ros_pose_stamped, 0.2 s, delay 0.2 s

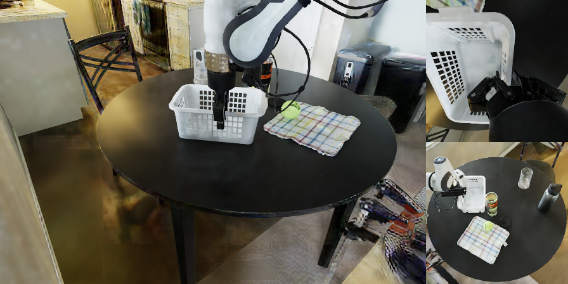R 594 212 81, 6 -7 -100, -67 73 -9, 44. Camera 78 645 461, 65 -51 -56, -61 -79 0
pose: {position: {x: 0.5941, y: 0.2117, z: 0.0807}, orientation: {x: -0.363, y: 0.931, z: -0.041, w: 0.014}}
gripper: {position: 0.0441}

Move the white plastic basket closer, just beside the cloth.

pose: {position: {x: 0.5942, y: 0.2113, z: 0.0807}, orientation: {x: -0.362, y: 0.931, z: -0.041, w: 0.014}}
gripper: {position: 0.0041}
